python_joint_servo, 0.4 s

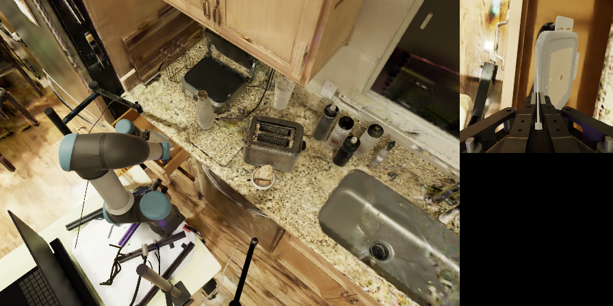R joints -137 -83 145 -167 -94 -57, 207 351 12, 22 12 -97, 96 14 24, 3. Camera -110 -497 1435, 35 30 -89, 65 -76 0
arm.servo_j([-2.400, -1.447, 2.539, -2.907, -1.634, -0.991])
arm.gripper.move(0.003)

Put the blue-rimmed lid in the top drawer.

arm.servo_j([-2.376, -1.361, 2.570, -3.064, -1.682, -0.859])
arm.gripper.move(0.000)
